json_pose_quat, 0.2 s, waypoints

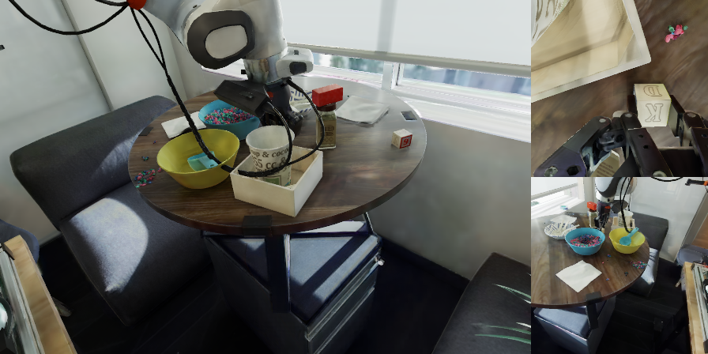R 664 -131 23, 13 0 -99, 7 100 1, 33. Camera 233 -571 383, 51 62 -59, 71 -69 -11
{"arm": {"position": [0.664, -0.131, 0.023], "rotation": [0.067, 0.037, 0.997, 0.002], "gripper": 0.033}}

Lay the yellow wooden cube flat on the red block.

{"arm": {"position": [0.662, -0.131, 0.022], "rotation": [0.070, 0.037, 0.997, -0.001], "gripper": 0.000}}
